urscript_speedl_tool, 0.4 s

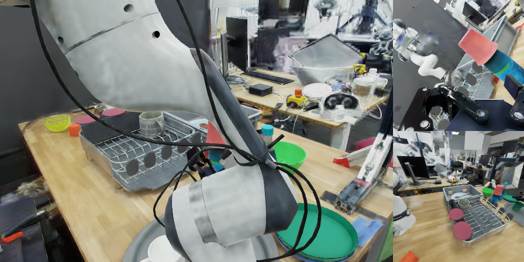R 14 337 557, -4 -4 100, 59 81 5, 88. Camera 515, -2 42 91, 100 6 0

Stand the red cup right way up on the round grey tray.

speedl(in_tool([0.007, -0.035, 0.063, 0.06, 0.29, 0.68]), a=5)
rq_move(0)
